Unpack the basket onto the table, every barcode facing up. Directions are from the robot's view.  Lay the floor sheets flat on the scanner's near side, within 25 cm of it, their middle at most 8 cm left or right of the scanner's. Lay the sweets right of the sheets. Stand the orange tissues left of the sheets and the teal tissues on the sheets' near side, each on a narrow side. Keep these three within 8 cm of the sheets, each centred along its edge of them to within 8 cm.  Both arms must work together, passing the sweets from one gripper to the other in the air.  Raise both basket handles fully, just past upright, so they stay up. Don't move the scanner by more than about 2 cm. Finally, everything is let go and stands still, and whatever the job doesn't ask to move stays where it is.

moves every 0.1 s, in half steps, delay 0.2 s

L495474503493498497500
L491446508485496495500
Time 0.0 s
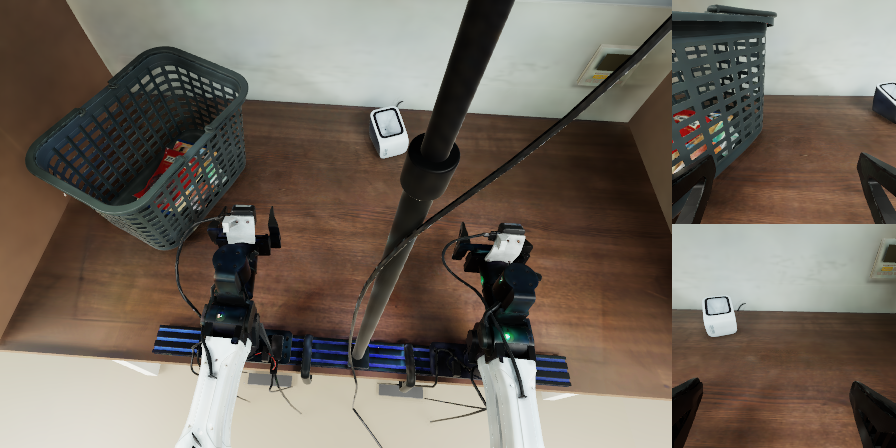C560 R580682359508512599600500492095 L453679368498509600600500502096

L482386512478492492500
L477334515477488488500
L465312520472484485500
L460310523470482484500
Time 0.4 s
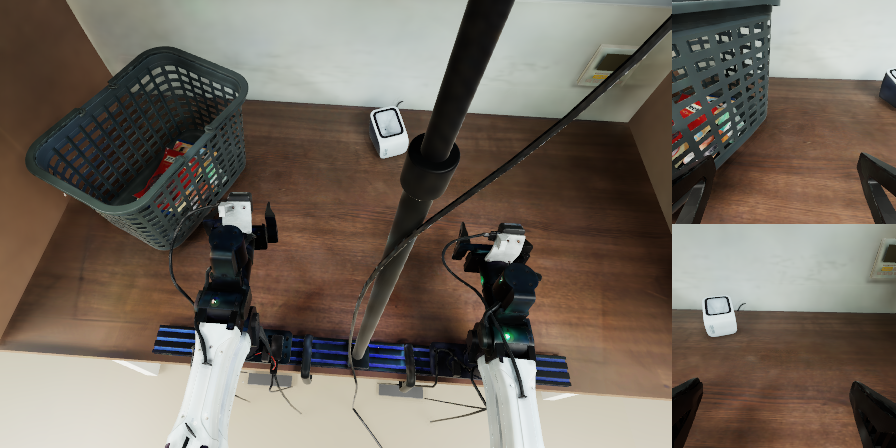C560 R580682359508512599600500492095 L451674369494527596600500506096

L443318530468478482500
L430328535467478480500
L406360548465474481500
L389390556464474483500
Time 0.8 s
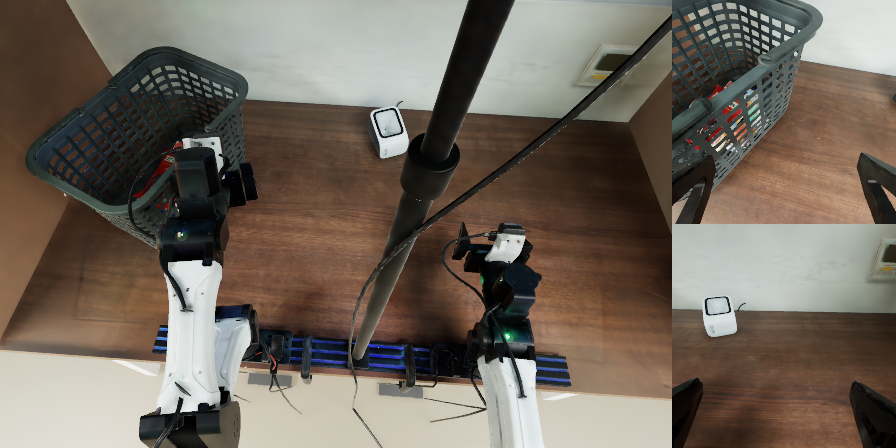C560 R580682359508512599600500492095 L441648372485555582598496521096

L376440563465476487500
L371476566466478493500
L395498553473486498500
L415506543480492502500
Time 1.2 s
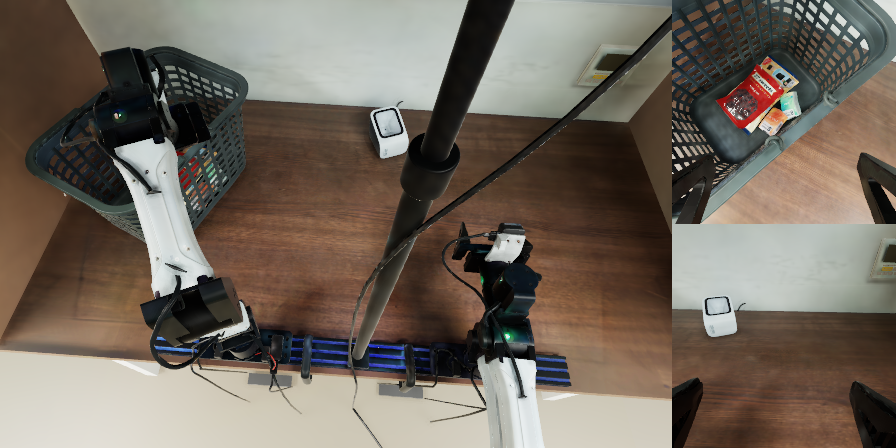C560 R580682359508512599600500492095 L421637381479579557591494542096

L451494519491498506500
L475482507502500508500
L489476498506502509500
L491476498506502507500
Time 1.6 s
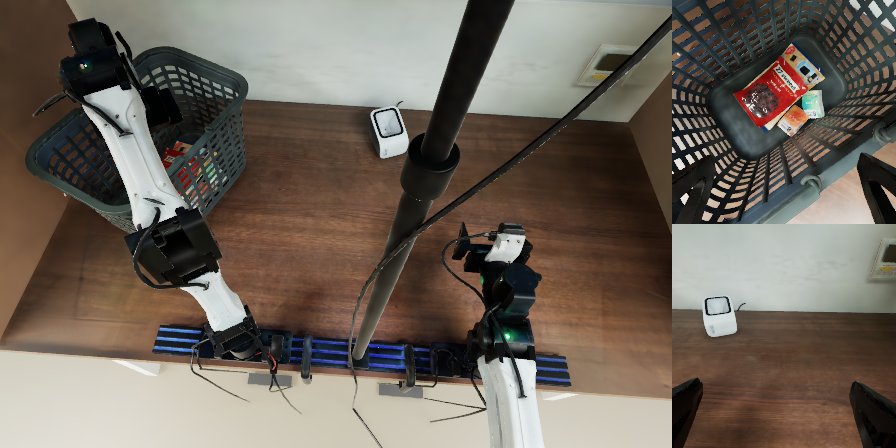C560 R580682359508512599600500492095 L409641387479587544588497548096

L491476498506500507500
L491476498506500507500
L493484497503500505500
L495490497
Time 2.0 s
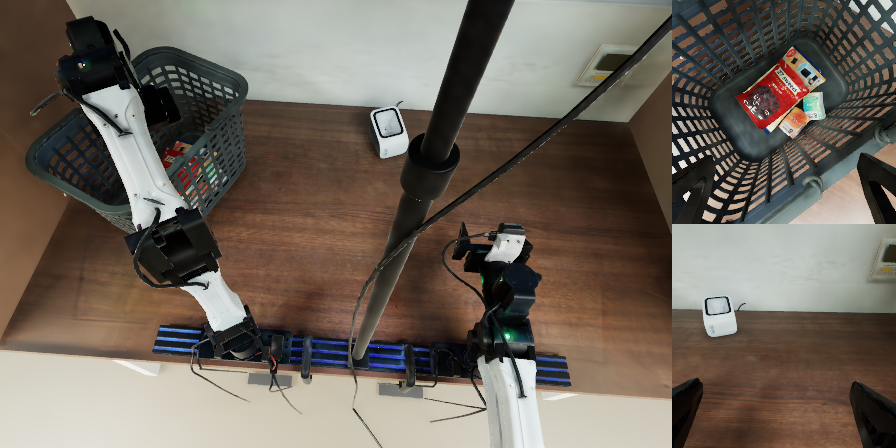C560 R580682359508512599600500492095 L408640387478587545588498547096

L498492498
L500496498
hold
hold
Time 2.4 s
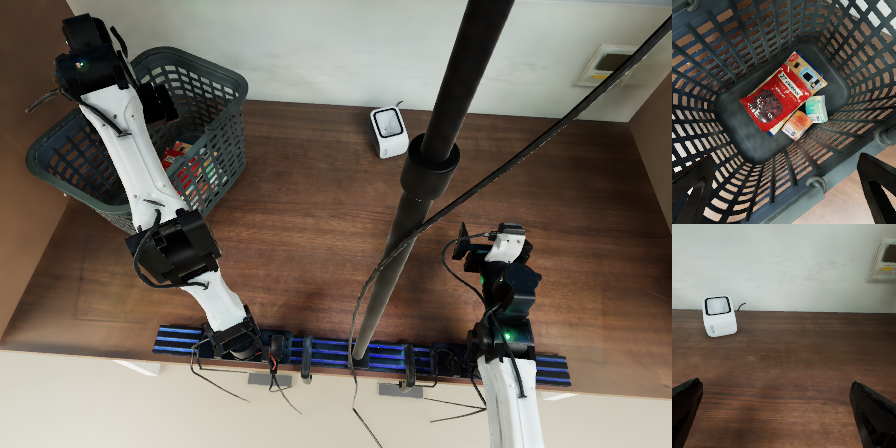C560 R580682359508512599600500492095 L408638387476586546588499547096

hold
L493522504500494492500
L483546508499488484500
L469586517497478468500
L464612524497472456500
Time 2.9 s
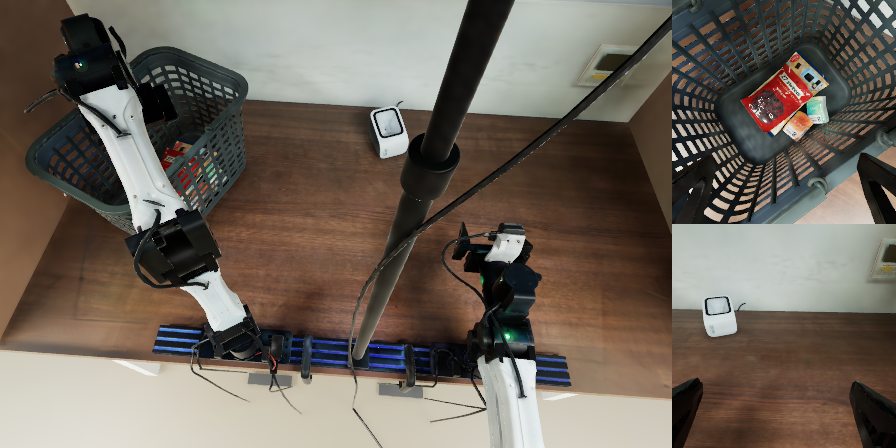C560 R580682359508512599600500492095 L406639387476586545587499548096

L460638533494466444500
L461654537491462439500
L463654538489460439500
L465648536489458439500
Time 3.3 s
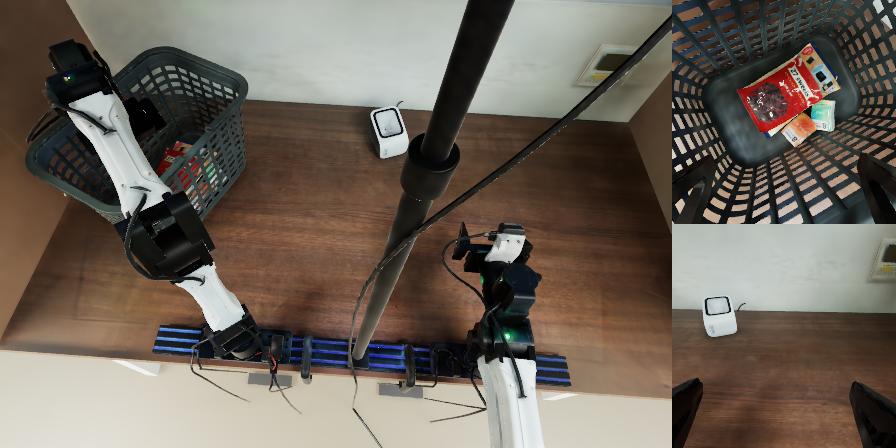C560 R580682359508512599600500492095 L398654389485590541577486562096

L468636533490458445500
L470626531491460449500
L476600530493464458500
L478580529495468464500
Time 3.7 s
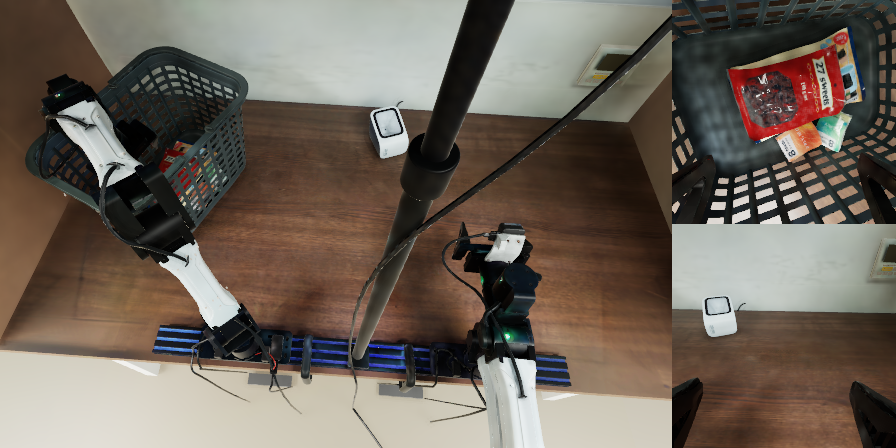C560 R580682359508512599600500492095 L390677393502595531556473578096

L487544525499478478500
L497520517501488485500
L505508513502494491500
L504506511503496493500
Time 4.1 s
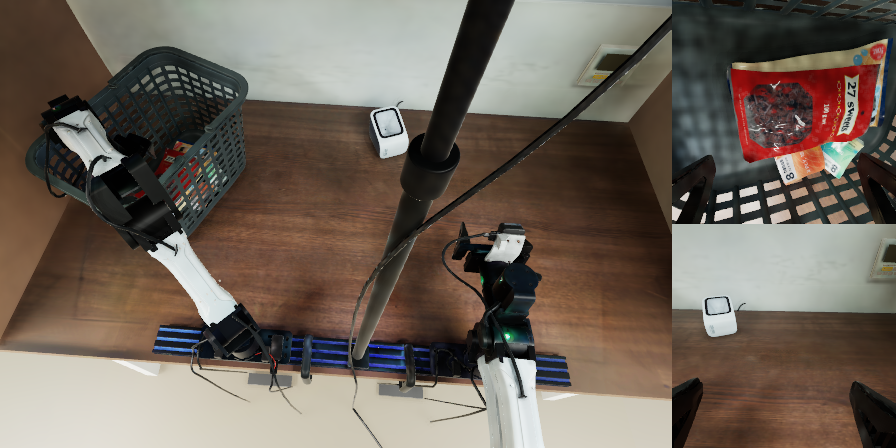C560 R580682359508512599600500492095 L386689396512595528541470586096

L506510509500496492500
L506512509500496492500
L506512507501498494500
L505510503
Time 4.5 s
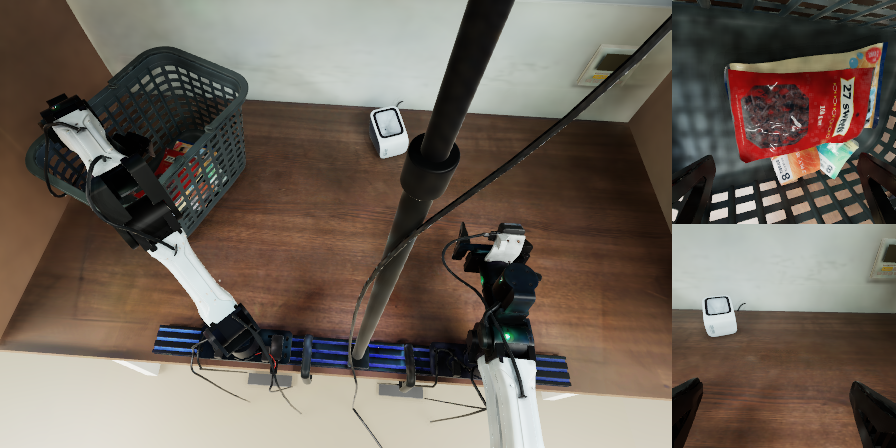C560 R580682359508512599600500492095 L385689396512595529539468587096

L504506501
L502506502
L502506500
L502506500
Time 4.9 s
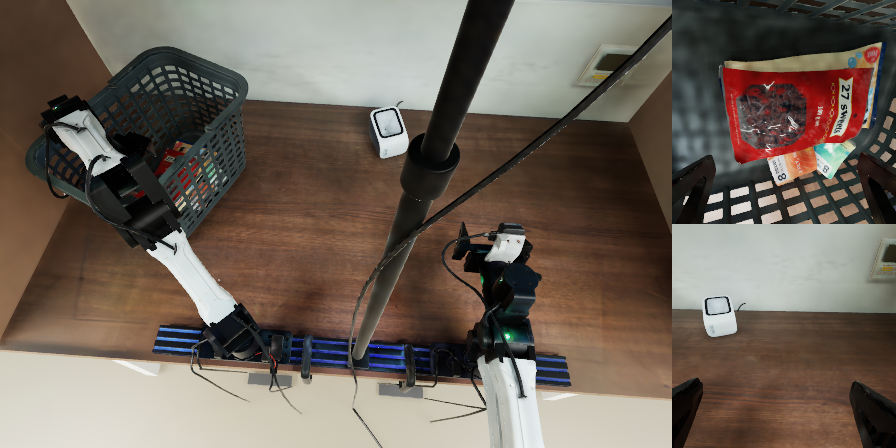C560 R580682359508512599600500492095 L386689397514594530537467587096

L502504500
hold
hold
hold
L502504498
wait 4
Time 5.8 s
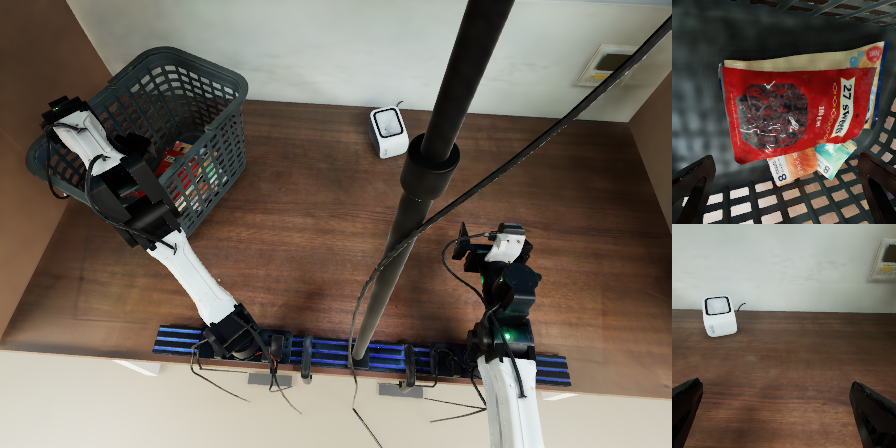C560 R580682359508512599600500492095 L386690397515594529537467587096

L500530502
L502560502
L507574496502502498500
L507566496
L506546501
L507532505
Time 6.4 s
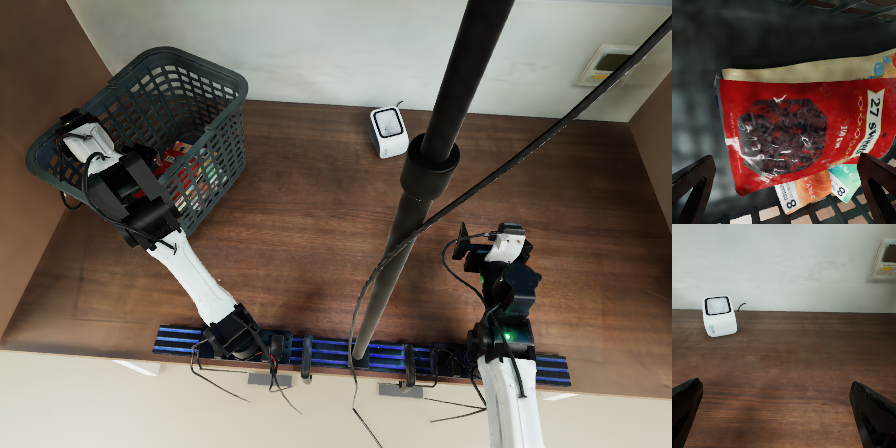C560 R580682359508512599600500492095 L386701397514594530537467587096

L505522505503500497500
L505516503505500495500
L508506507509500492500
L510500510510500492500
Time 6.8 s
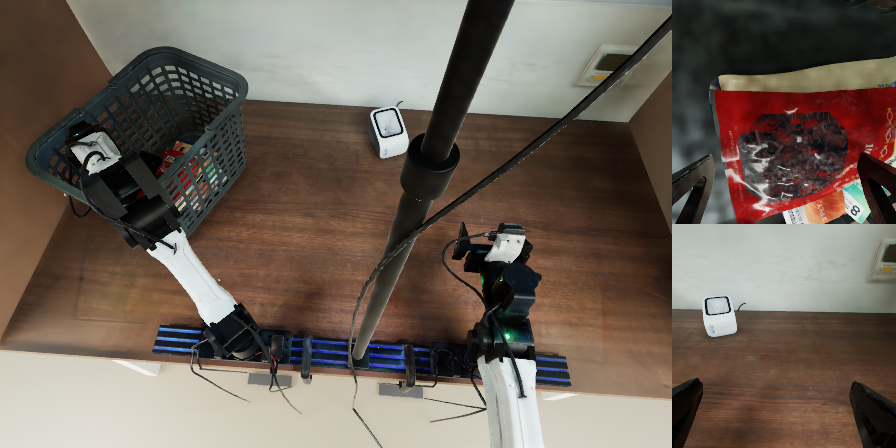C560 R580682359508512599600500492095 L386707398514594532537465586096

L511496512514500491492
L509494512518500490492
L509490512522500489483
L508488510524500487486
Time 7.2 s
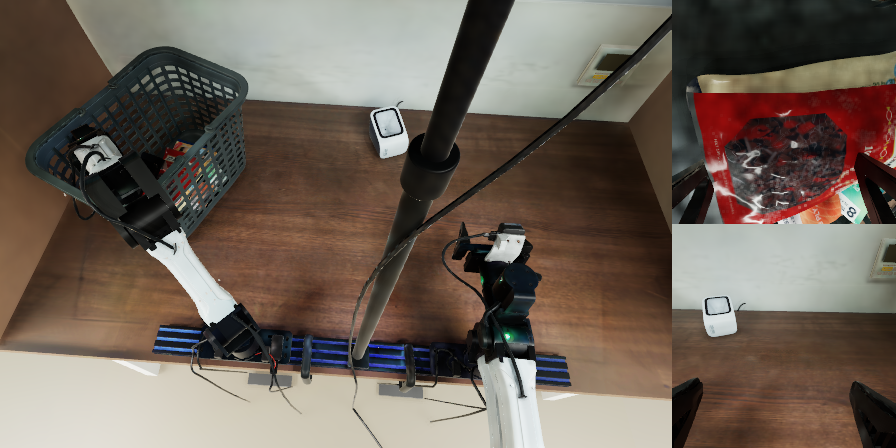C560 R580682359508512599600500492095 L387708400517591537537459584091

L512486508522500487478
L512484508522502489484
L512486510523502491478
L517488513523502491484
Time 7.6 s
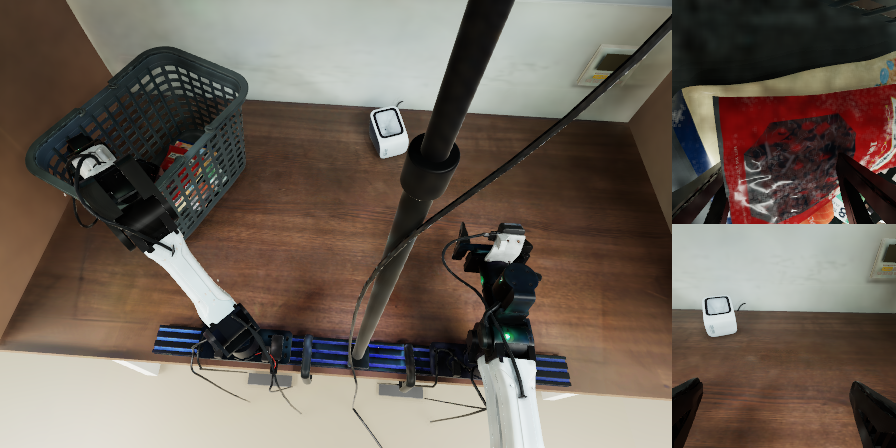C560 R580682359508512599600500492095 L387709401522586547533448579065

L518490508516504490478
L516496499509502492485
L512498498503500495482
L507500494498498498487
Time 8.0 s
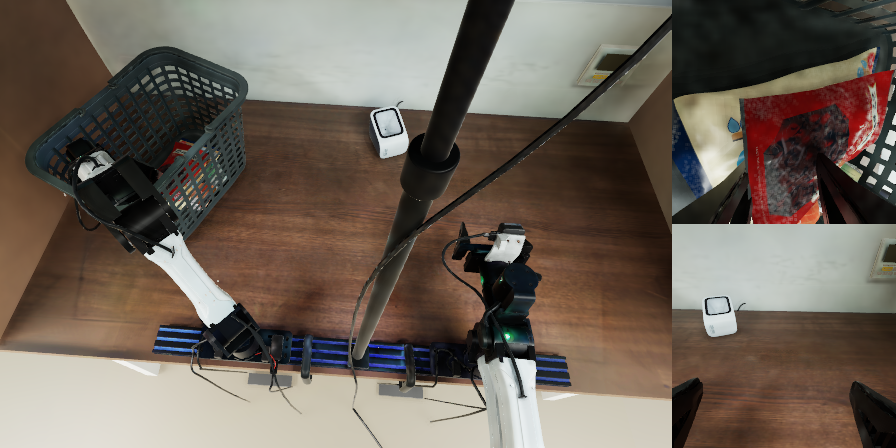C560 R580682359508512599600500492095 L388708404526579556532438572038

L505496493494498499483
L503494493492496502486
L499484494491496504483
L495478495489496506485
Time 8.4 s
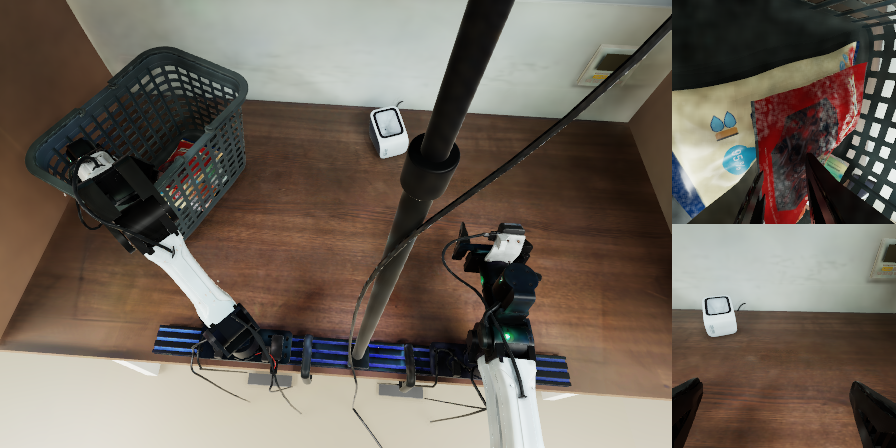C560 R580682359508512599600500492095 L390706406530574560530433568026

L496464499490496508478
L497454503490496510480
L498438509490496510481
L499424515492496512482
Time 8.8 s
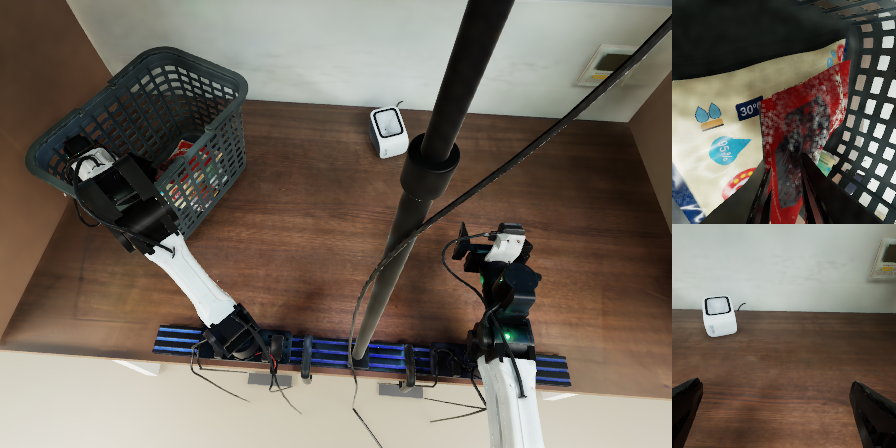C560 R580682359508512599600500492095 L391703406532574560528433568019

L498416521495496513484
L499412525497496515487
L496428519501496514488
L491446514503496514490
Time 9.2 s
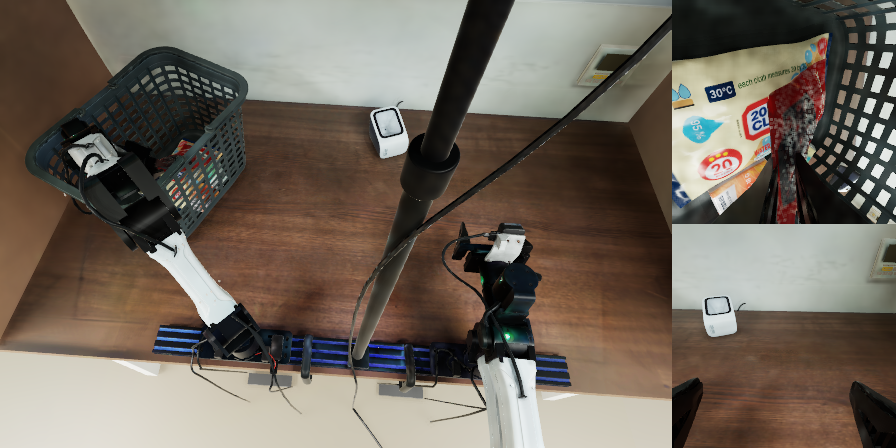C560 R580682359508512599600500492095 L393695408532577556528436572012

L491458508504498509491
L491458506504498511491
L491460508504498511491
L491460508504498509491
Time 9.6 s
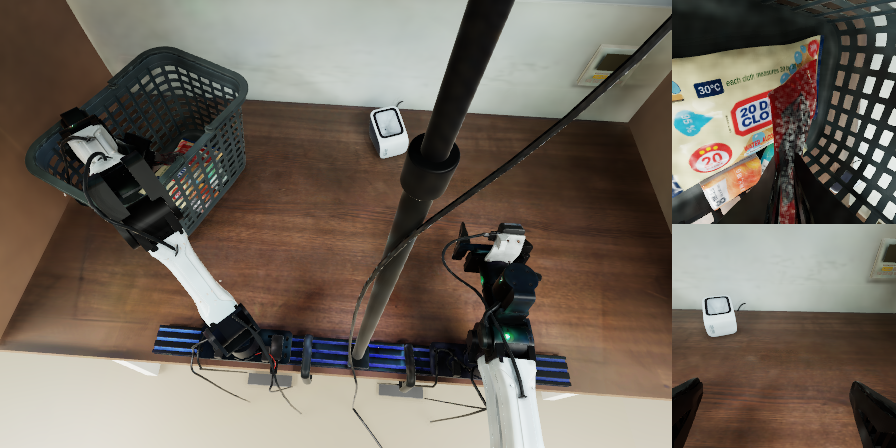C560 R580682359508512599600500492095 L393693410530578555528438573010

L493462506506500509491
L497470503506500507491
L502476502505500503491
L503480503
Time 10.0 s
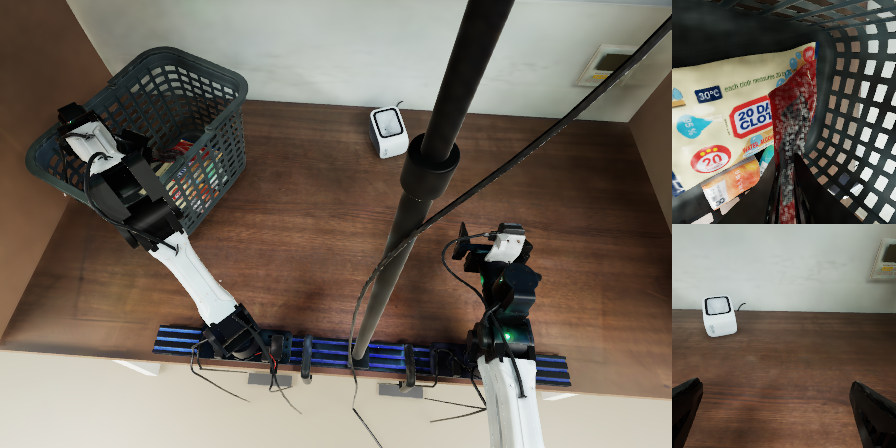C560 R580682359508512599600500492095 L392690410527579555529439574010

L505488503
L505494503
L505496503
L504498501
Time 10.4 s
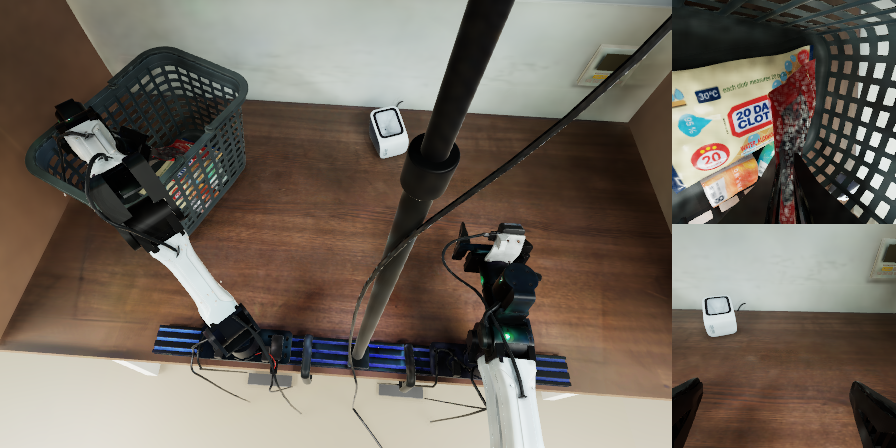C560 R580682359508512599600500492095 L391688410525579556530439573010

L504498501
L504498501
hold
hold
hold
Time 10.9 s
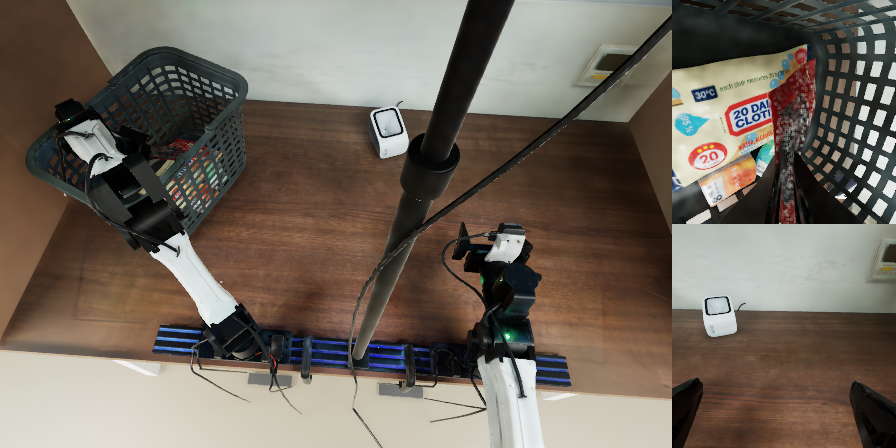C560 R580682359508512599600500492095 L392688410526578556530438572010

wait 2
L496482493
L493462487
L486428483
L479404480508502507491
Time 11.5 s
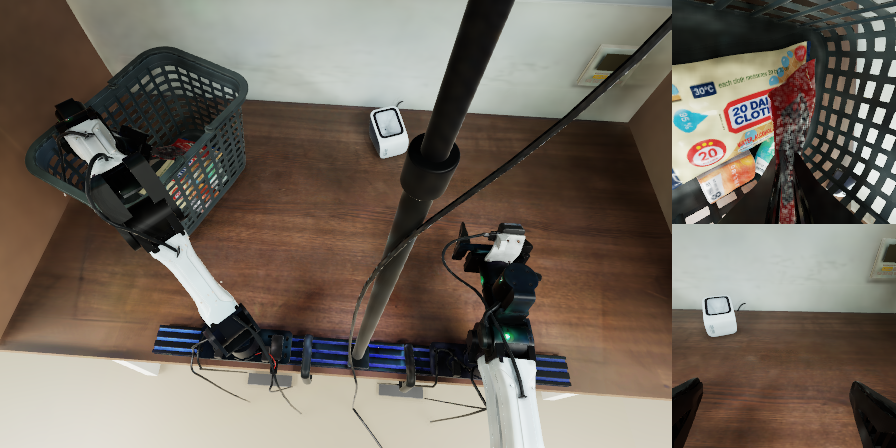C560 R580682359508512599600500492095 L393687410527579555529438573010

L470376482517504513491
L461360480524504517491
L465350489534514524491
L474354495540522526491
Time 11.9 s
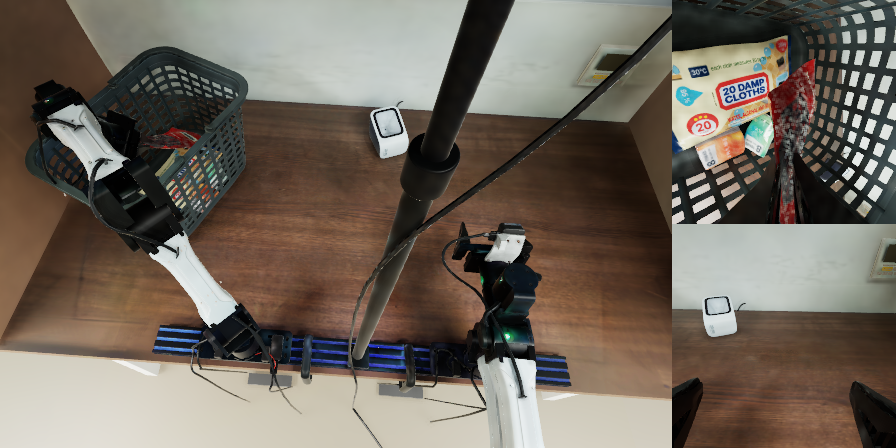C560 R580682359508512599600500492095 L392671407527578557530437571010

L498372498543534530491
L513402501543540530491
L533430501543546532491
L548432496546550535491
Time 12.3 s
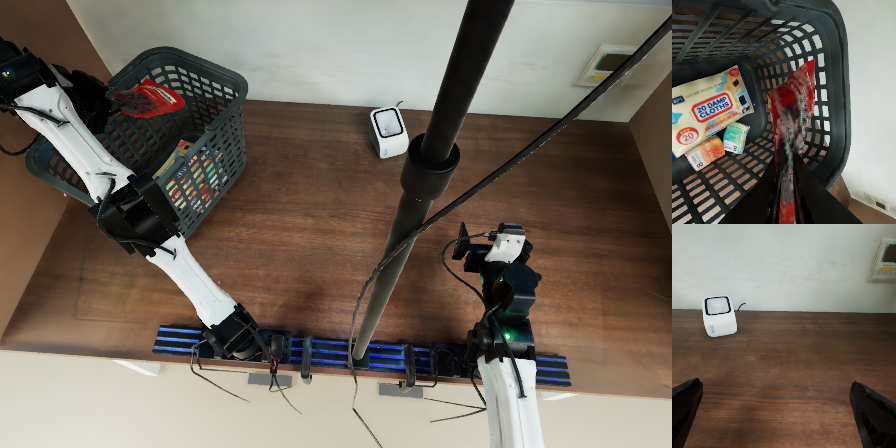C560 R580682359508512599600500492095 L392640405521566572549429551010

L570428483551550540492
L587422477554548544492
R481482514504492489500 L599440473552546544492
R459464527510484478500 L602460478548546543492
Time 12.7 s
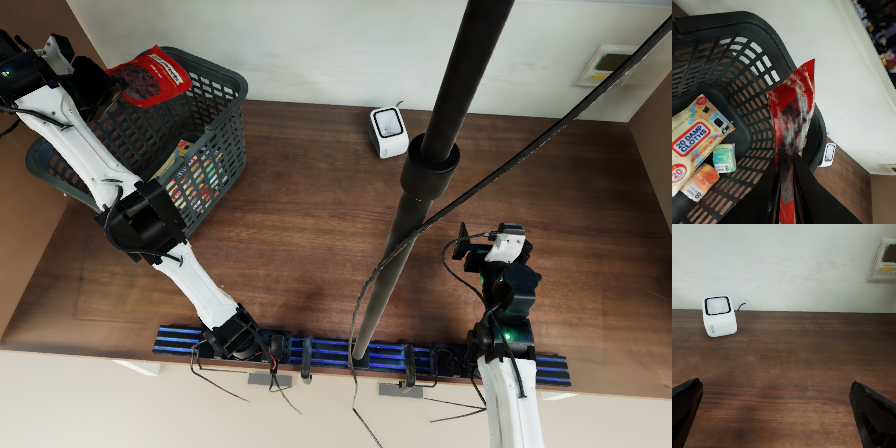C560 R580682359508512599600500492095 L400627405527551582571432519010

R433450539512472459500 L602488480544544542492
R424438545515468446500 L597506484542540544492
R421432541519466437500 L596524482541536547492
R418426536525464433500 L596534480539534549492
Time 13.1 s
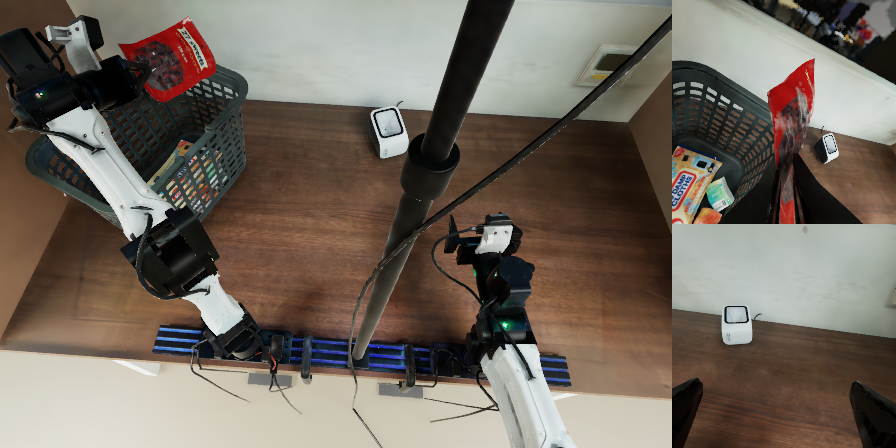C560 R572677364497506600599488504095 L417617400535533588587455482010

R414430526527458433493 L595548478539530551492
R408434521529454433493 L592558481540528553492
R405436516531450432492 L590572481538524555492
R402438512533448432495 L587578484539520559492
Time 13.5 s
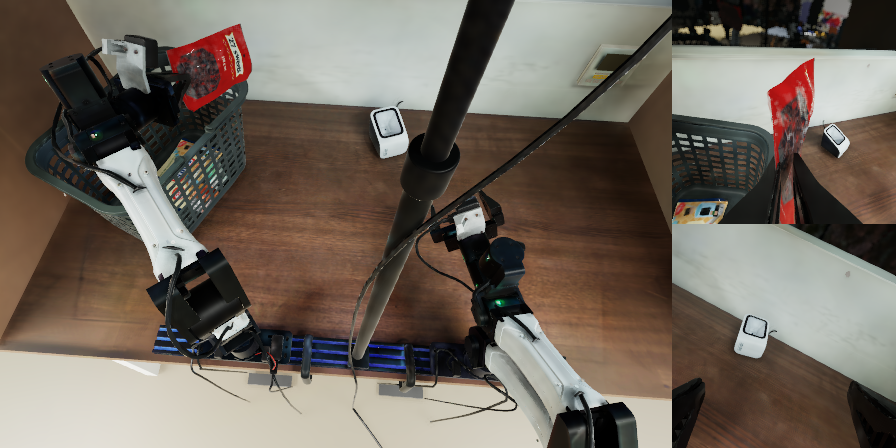C560 R560670370480501598588457519090 L436617395544520588590490457010

R402436510535448431494 L583588488541516561492
R402434509535446433500 L580590491544512562492
R403438506535446433494 L578598494544508564492
R403438504537444435495 L574600494544504564492
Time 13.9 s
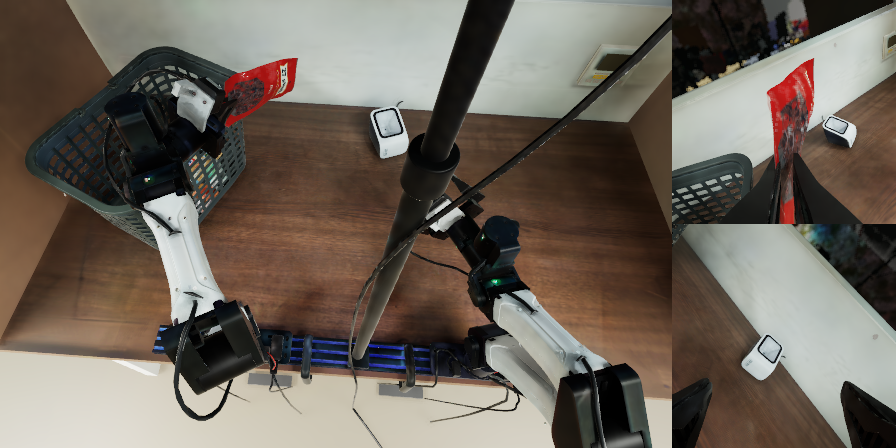C560 R547665374457504590562429533082 L456625389554510583578532445010

R402438502537444435493 L571600497549500565492
R404440502538444437495 L569600500551498565492
R411438503541446440495 L570604502551496567492
R419438503540450447500 L568606502551492567492
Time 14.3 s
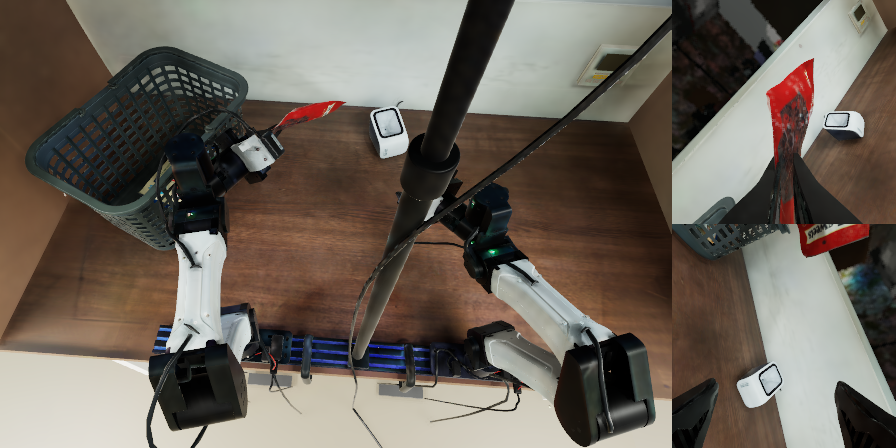C560 R534661377437515576525411538074 L474637383563503578555569453010

R429454511533464464500 L557596506548488561492
R437466520527478482500 L545588509544486554492
R440484527517488492500 L514566519527482539492
R442488537510494498500 L494556528507480525492
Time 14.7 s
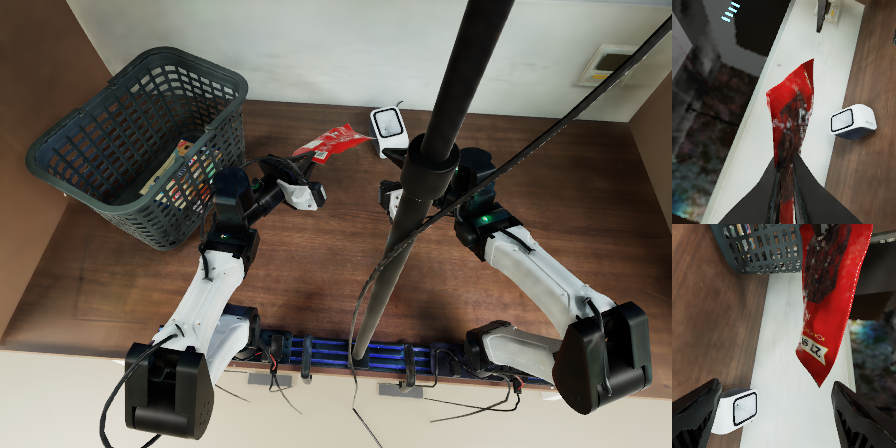C560 R522656379426524563494404528070 L491648378569497573529593477010

R444486543508498500500 L483540528499482515492
R446486546508502500500 L487536523496486509492
R448488544506502501500 L490534521493488506492
R449490541 L492534518493492504492
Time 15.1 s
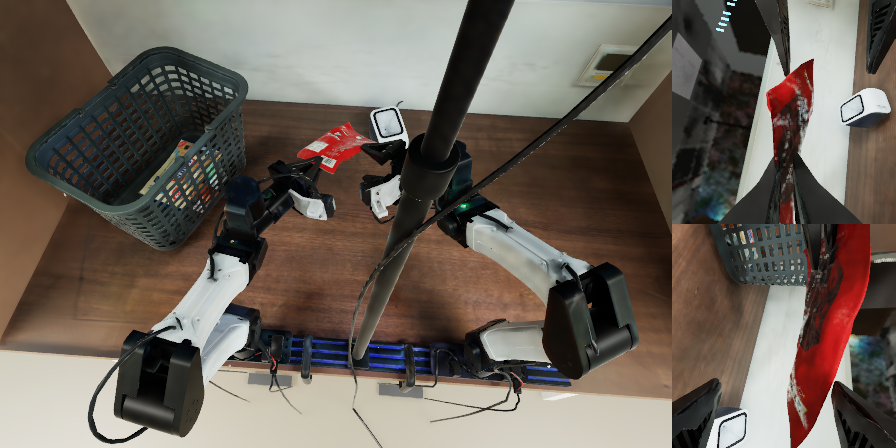C560 R513658384424524560490404525070 L492651379566497575518598488010

R467484529 L493528514493492504492
R483476518505502503500 L494518509497494503492
R492470510507502505500 L495508505
R492468510507502505500 L498508502
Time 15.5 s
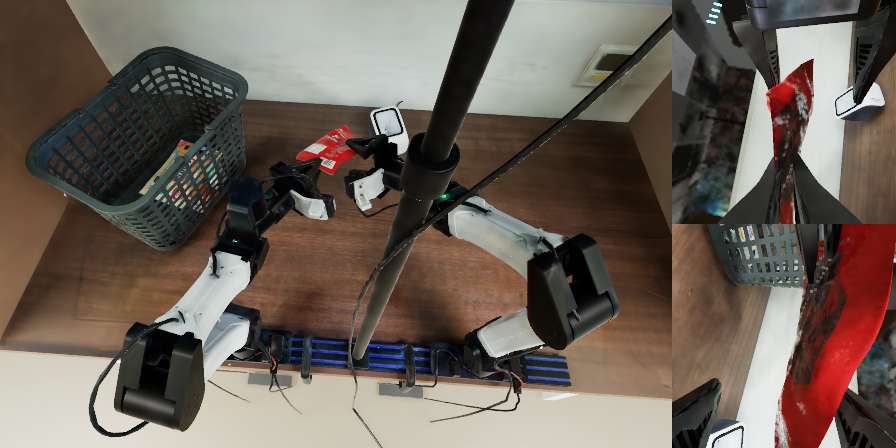C560 R506661389424525560488404525070 L492655381564500577517598487010

R491472508505502505500
R491474508505502503500
R493480506
R497488503
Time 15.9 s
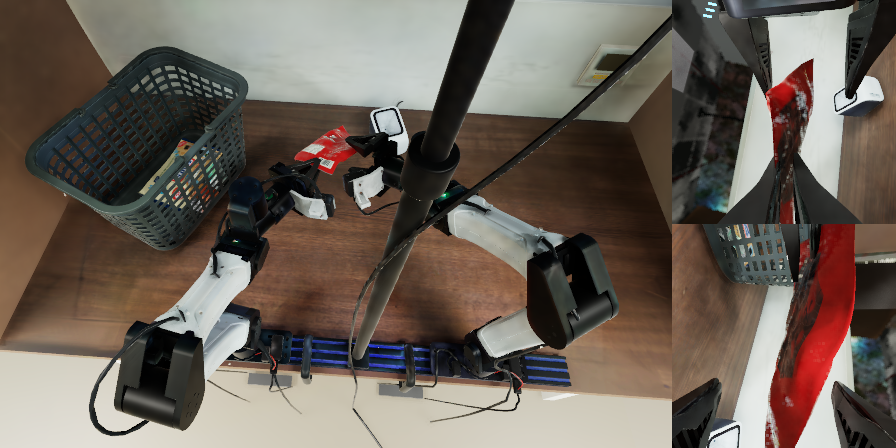C560 R506660390424524561489403523070 L491656381562501578516598486010

R498496502
hold
hold
hold
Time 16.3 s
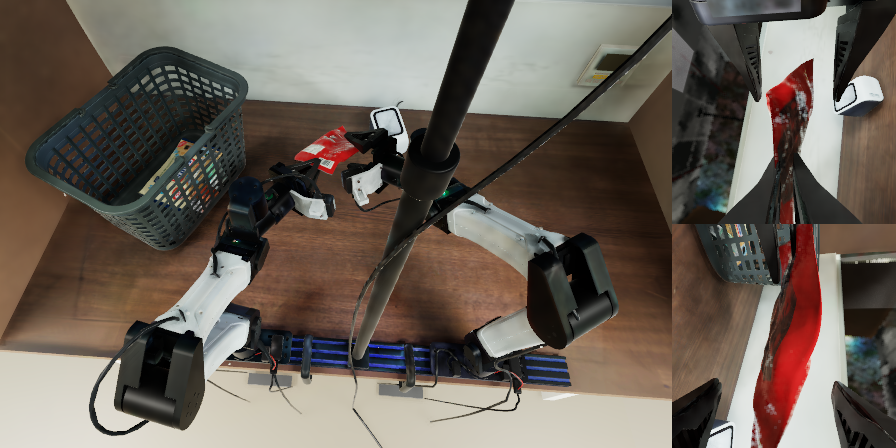C560 R505658390424522561490403522070 L491656381562501578516598486009

hold
R500500498500500500460
R500500498500500500460
R500502498500500500460
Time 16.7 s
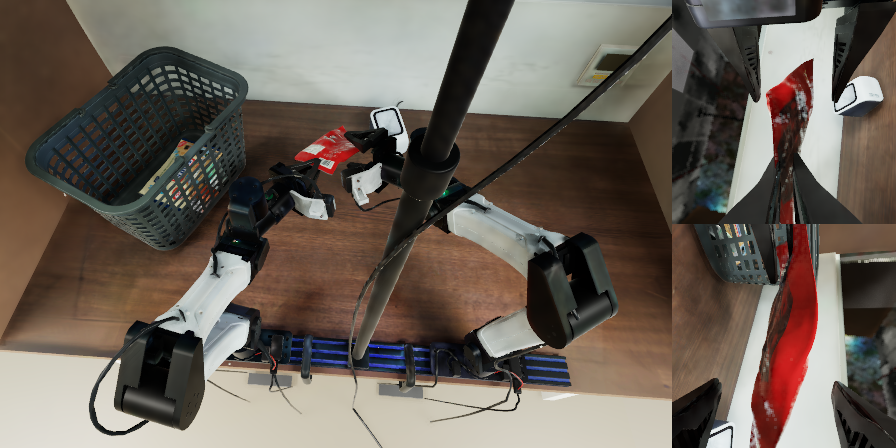C560 R505657390424522561490403522060 L491656381562501578516598486009

R500500500500500500475
R500502500500500500486
R500502498502498500490
R500502498502498498491
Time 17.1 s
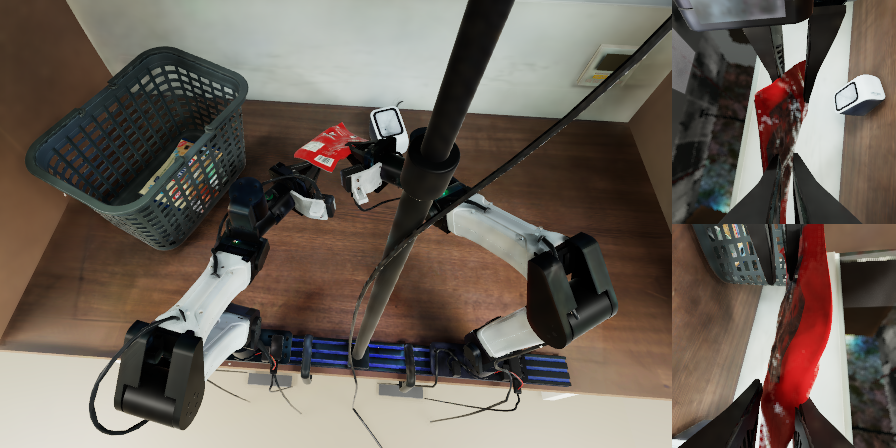C560 R505657390424522562491403523017 L491656381562500578515598488009

R500502498502498498491
hold
L500498500497500497540
L500498500497500497540
L500498500498500498537
L500496500500500502513
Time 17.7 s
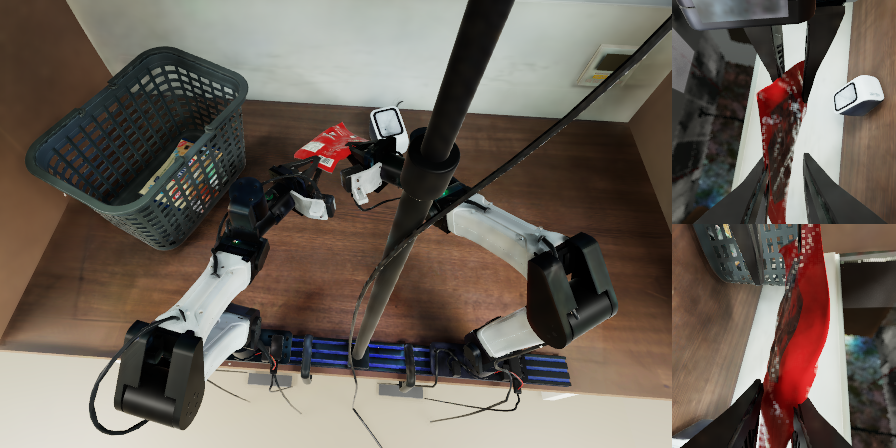C560 R505657390424522562490403522016 L491656381562501578516598486035

L500494500502500502506
L500490500
L500490500
L500490500
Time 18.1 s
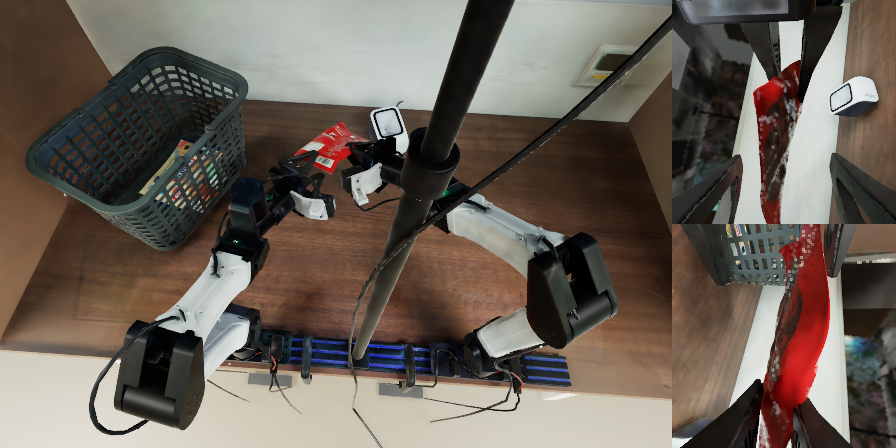C560 R505657390424522561489403522016 L491657381562502578517597484060

L494490493
L486490484
L475494470
L467502462
R521508514498504500490 L464512456
R542516526498508500490 L466526454
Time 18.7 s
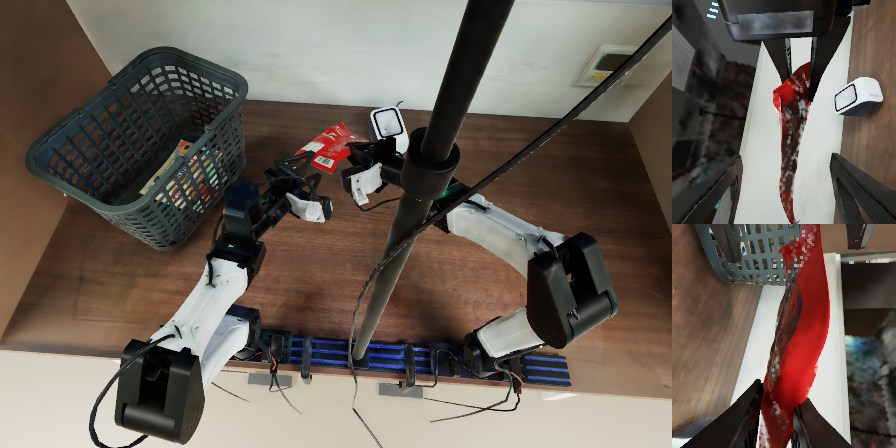C560 R505657390424522561490403522016 L489653378562499579518598487060

R574536521498518498490 L459522480478502492506
R597556514497530495490 L454510504463502481506
R620578497492540491490 L442488525448498466512
R638568493496550493490 L435464530441496455510
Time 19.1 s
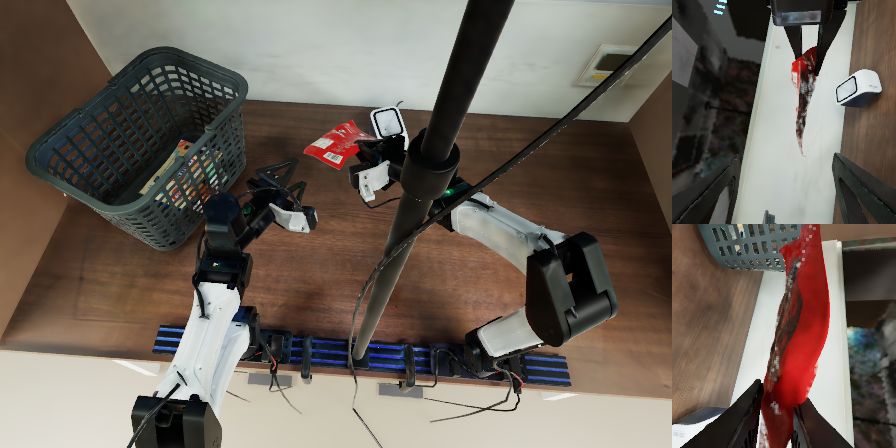C560 R512661393428523565491403524016 L481653373559501580519597484064

R653562496500558492490 L429458531438494448513
R657568498500560490490 L431460531437492444509
R658576495496562489490 L431462531437490444507
R658578493496562489490 L429462531439486443500
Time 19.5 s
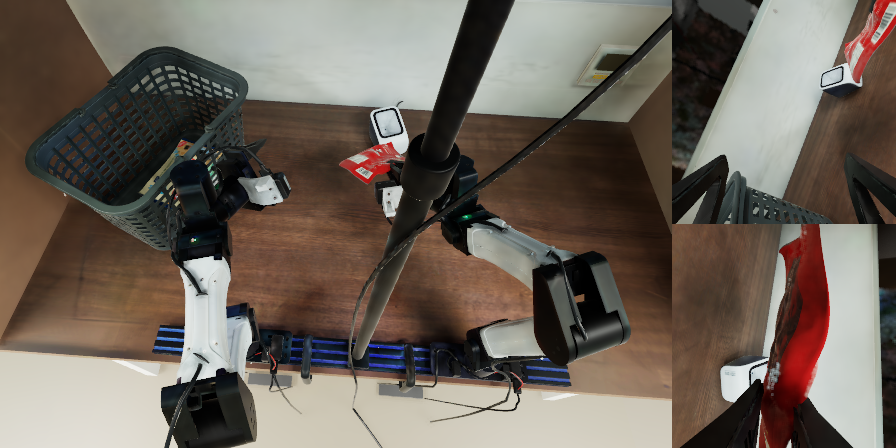C560 R532675392445530578493405531016 L467649379554517582540581457081

R658576493498562488490 L425462534443482445500
R660576491495562487490 L425462534446478446500
R655582488493560487490 L423470535444474448500
R652592484489558488490 L422474535444472448500
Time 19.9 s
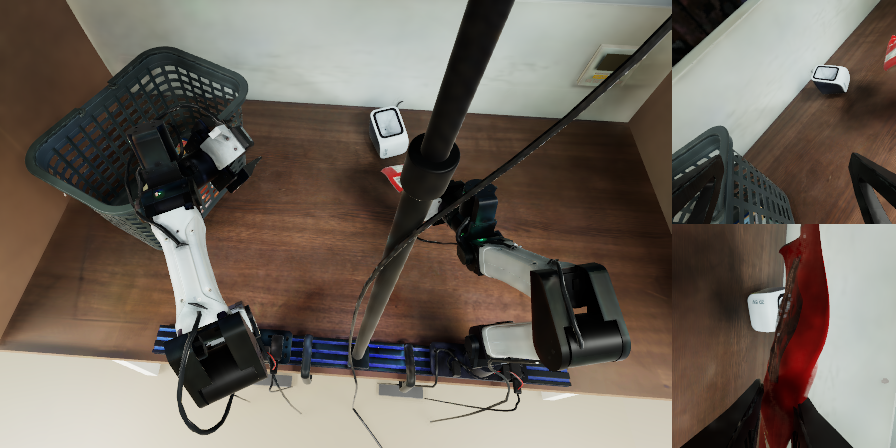C560 R556687391473533590498406534016 L454643385552532580566545440085

R630596485489550488490 L420482535447468452500
R608594487490542490490 L422488537449466453500
R572594491490528492490 L423498535450464455500
R546596494491518494490 L421506533450460457500
